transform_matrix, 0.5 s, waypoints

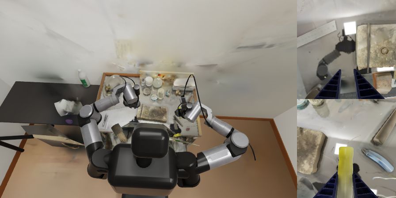R 415 -253 111, 46 12 -88, 19 -98 -3, 25. L 438 109 115, 20 -2 -98, -10 -100 0, 25. Camera -116 -13 1169, 52 1 -86, 5 -100 2
right matrix: 0.867 0.193 0.459 0.415 0.155 -0.981 0.119 -0.253 0.473 -0.032 -0.881 0.111; gripper: 0.025
left matrix: 0.975 -0.096 0.201 0.438 -0.094 -0.995 -0.020 0.109 0.202 0.000 -0.979 0.115; gripper: 0.025

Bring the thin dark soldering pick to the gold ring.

right matrix: 0.864 0.202 0.460 0.385 0.178 -0.979 0.095 -0.341 0.470 0.000 -0.883 0.067; gripper: 0.000
left matrix: 0.979 -0.095 0.178 0.451 -0.093 -0.996 -0.020 0.050 0.179 0.003 -0.984 0.058; gripper: 0.024
